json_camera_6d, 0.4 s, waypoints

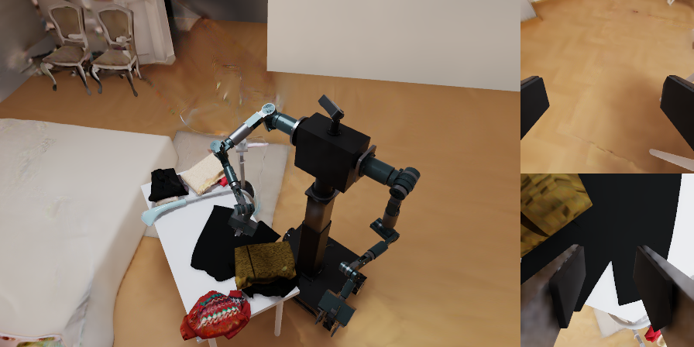R -123 333 1965, -28 57 77, -89 -46 3, 34. L 300 716 1633, -49 87 6, -76 -45 46, 80. Base. Head -29 49. Camera 1845, 0 -71 -71
{"right": {"position": [-0.123, 0.333, 1.965], "rotation": [-0.372, 0.675, -0.637, -0.885, -0.464, 0.026], "gripper": 0.034}, "left": {"position": [0.300, 0.716, 1.633], "rotation": [-0.427, -0.181, -0.886, -0.762, -0.455, 0.460], "gripper": 0.080}, "base": [0.000, 0.000, 0.000], "head": [-0.499, 0.850]}

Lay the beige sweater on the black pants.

{"right": {"position": [-0.319, 0.238, 2.045], "rotation": [-0.593, 0.581, -0.558, -0.743, -0.662, 0.100], "gripper": 0.034}, "left": {"position": [0.301, 0.716, 1.633], "rotation": [-0.426, -0.181, -0.886, -0.763, -0.454, 0.460], "gripper": 0.080}, "base": [0.000, 0.000, 0.000], "head": [-0.497, 0.849]}
